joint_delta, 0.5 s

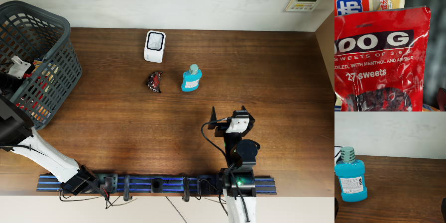R joints 1 0 2 -7 0 0, 243 -243 182, 100 1 -9, 2 -100 4, 96. L joints 42 119 99 -61 12 57, 347 516 103, 26 -6 -96, -27 -96 -1, 96. Camera -29 -26 843, 37 -1 -93, 1 -100 1

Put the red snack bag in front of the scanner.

L519564625432551512501
